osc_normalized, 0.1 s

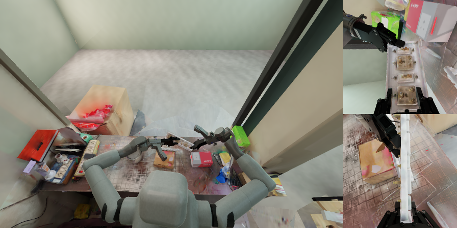R 431 -159 149, -1 69 -72, 91 -30 -30, 18. L 459 -45 172, 27 -90 -33, -22 28 -94, 43. Camera -52 -32 1102, 64 4 -76, 5 -100 -1

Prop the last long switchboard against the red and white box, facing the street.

[0.000, 0.000, 0.000, 0.000, 0.000, 0.000, 0.82, -0.004, 0.026, 0.008, 0.000, 0.000, 0.000, -0.22]
